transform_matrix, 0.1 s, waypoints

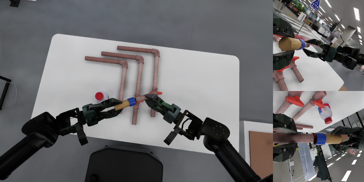R 497 -72 194, 46 88 -13, 35 -4 94, 25. L 440 39 219, 45 -87 -19, -61 -15 -77, 32. Camera 358 -42 964, 20 3 -98, 14 -99 0
right matrix: -0.819 0.348 0.456 0.497 0.474 -0.039 0.880 -0.072 0.324 0.937 -0.133 0.194; gripper: 0.025
left matrix: -0.647 -0.614 0.453 0.440 -0.466 -0.152 -0.871 0.039 0.604 -0.775 -0.188 0.219; gripper: 0.032

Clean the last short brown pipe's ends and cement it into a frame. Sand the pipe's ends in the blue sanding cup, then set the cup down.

right matrix: -0.819 0.346 0.458 0.498 0.475 -0.038 0.879 -0.074 0.322 0.937 -0.133 0.194; gripper: 0.000
left matrix: -0.639 -0.616 0.461 0.440 -0.476 -0.154 -0.866 0.039 0.604 -0.773 -0.195 0.219; gripper: 0.000
